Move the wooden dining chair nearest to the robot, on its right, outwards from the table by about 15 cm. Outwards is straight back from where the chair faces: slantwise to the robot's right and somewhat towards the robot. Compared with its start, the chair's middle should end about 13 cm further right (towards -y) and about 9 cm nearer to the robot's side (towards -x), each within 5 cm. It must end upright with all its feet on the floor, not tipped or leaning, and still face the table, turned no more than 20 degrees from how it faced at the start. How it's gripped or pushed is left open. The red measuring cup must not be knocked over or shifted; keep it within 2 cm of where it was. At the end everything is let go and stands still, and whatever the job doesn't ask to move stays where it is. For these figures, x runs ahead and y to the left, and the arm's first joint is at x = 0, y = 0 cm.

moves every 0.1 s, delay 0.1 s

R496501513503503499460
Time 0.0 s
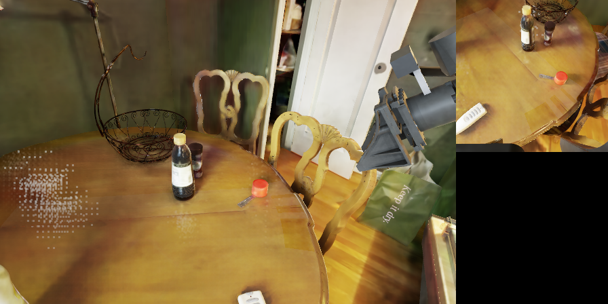C533 R567569340435566538551500586074

R492502526506506497460
R489505539509509495460
R491511547511511492463
R494513548511512491484
R497512549512513490500
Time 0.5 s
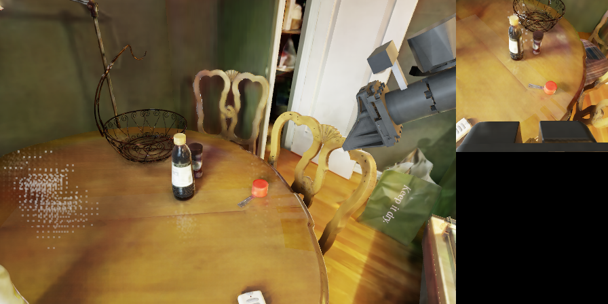C533 R562569350438562548557493582000

R498511550512513490500
R499510549512513490500
R501513549512513489500
R502514549512514489500
R504514545511513489500
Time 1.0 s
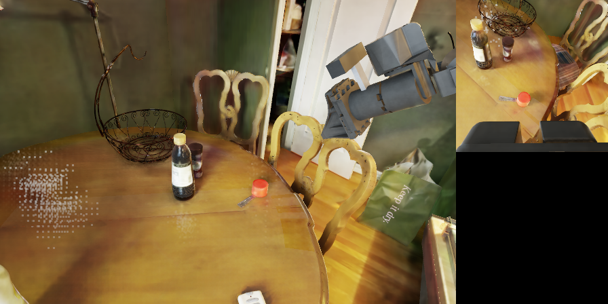C533 R558571368451558565567477571000

R506516546510514488500
R507517547511515488500
R508516542510514489500
R511520541509514487500
R512520543510515486500
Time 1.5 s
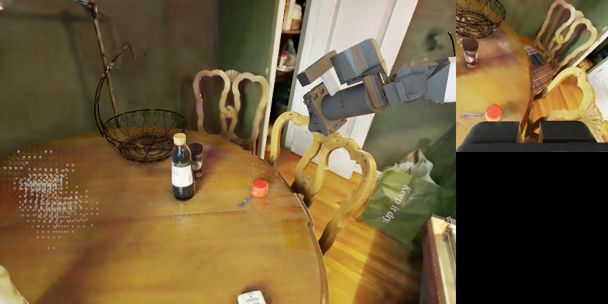C533 R557576384468552579574462555000

R511518538508514488500
R515522537508515487500
R516523539509516487500
R515520532507514488500
R519525531506515486500
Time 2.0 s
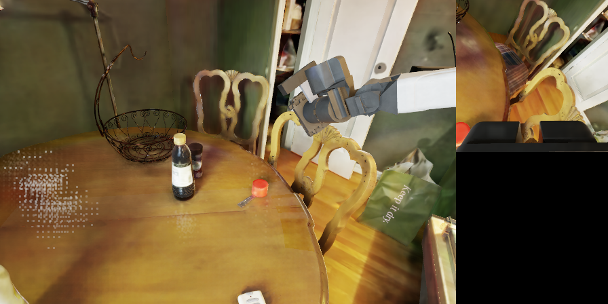C533 R558581399487543589577449537000

R520527533508517486500
R517522527506514488500
R523529524505516485500
R524530526506518485500
R520525521505514488500
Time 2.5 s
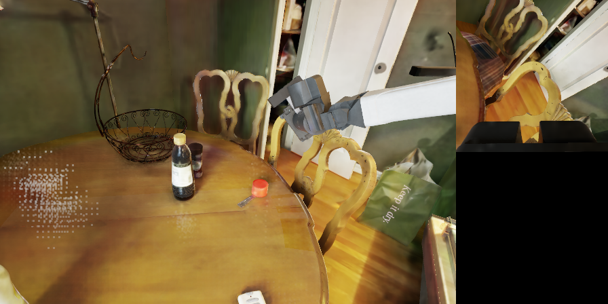C533 R562588410507535594576438518000

R524529517503515486500
R524527515504515487500
R521527515504515488500
R519524509501511489500
R518522506500510490500
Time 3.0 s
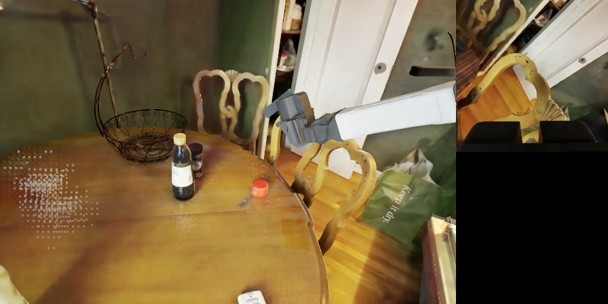C533 R567596417525526593571429501000

R516519505501509492500
R514519505502509493500
R515521505500508492500
R514522504499507492500
R513520504499507493500
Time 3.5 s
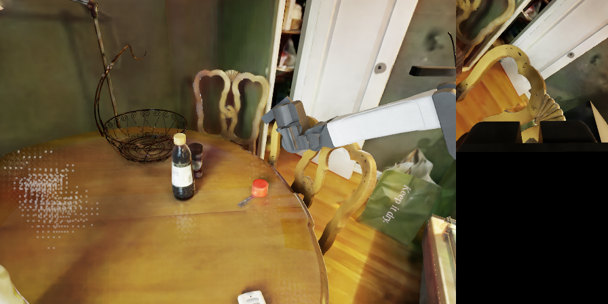C533 R570599419534521591567426492000

R512519504500507493500
R512519504500507493500
R511518502499505493500
R510516501498504494500
R508514500498503495500
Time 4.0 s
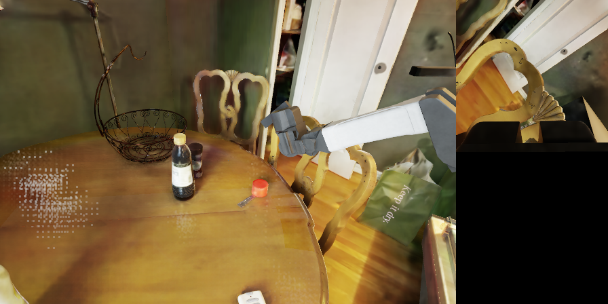C533 R572602420540518590564424487000

R507514500497503495500
R507514500497502496500
R507514501498502496500
R506514500498502496500
R505511499498501497500
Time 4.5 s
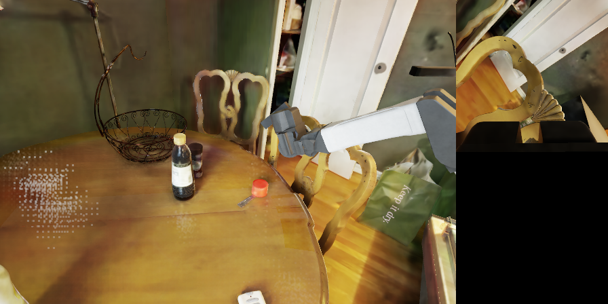C533 R573603421542518589562423486000

R503506499
hold
hold
hold
hold
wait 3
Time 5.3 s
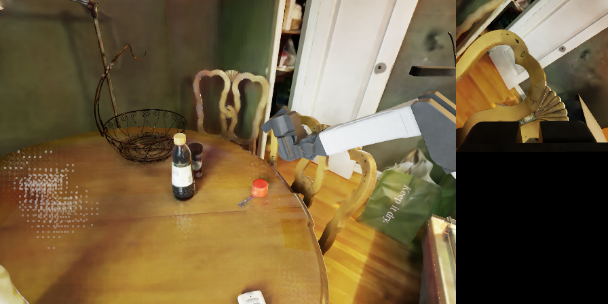C533 R574605421543518589561421487000

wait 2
R499498500
R509501511499502494500
R519505522499504489500
R520507522498504488500
R525511523496505482500
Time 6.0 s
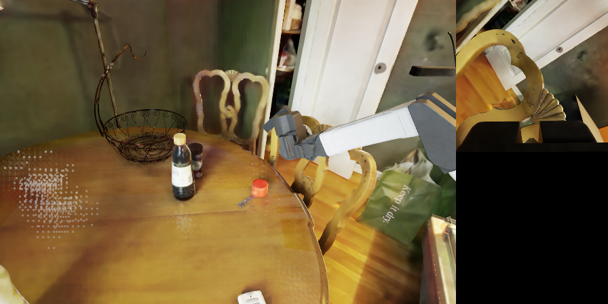C533 R577605424545516588557420485000

R524508524496506480500
R523504523495506477500
R526502521493507474500
R526500517493505480500
R526499515492503485500
